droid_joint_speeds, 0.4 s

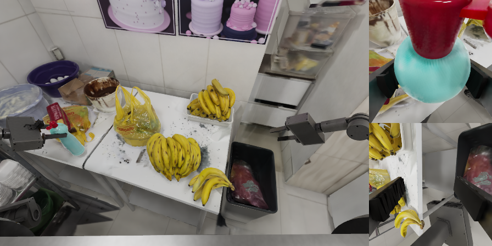R joints 112 -30 60 102 71 -55 -123, 581 -451 131, 36 59 -72, -18 -71 -68, 65. L joints 68 65 -120 -108 -53 102 40, 561 548 197, 53 -62 -57, -76 -65 -1, 59. Torso joints 153. Base. Camera 61 -1 807, 66 0 -75, -1 -100 0

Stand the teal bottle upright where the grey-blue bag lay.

[0.00, 0.00, 0.00, 0.00, 0.00, 0.00, 0.00, 0.33, 0.04, 0.05, -0.03, 0.07, 0.02, -0.05, 0.09, 0.51, 0.000, 0.000, 0.000, 0.000]
